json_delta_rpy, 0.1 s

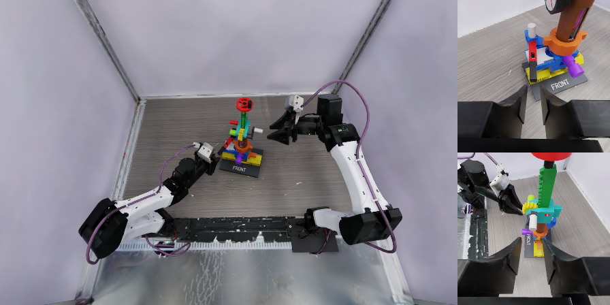R 268 -122 329, 25 94 -25, 97 -25 1, 39. L 269 91 142, 79 -57 -22, -58 -81 -1, 25. Camera -164 11 956, 49 2 -87, -1 -100 -3

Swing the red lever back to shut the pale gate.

{"right": {"grip": 0.45}, "left": {"position": {"x": 0.3, "y": -0.6, "z": -0.1}, "grip": 0.29}}
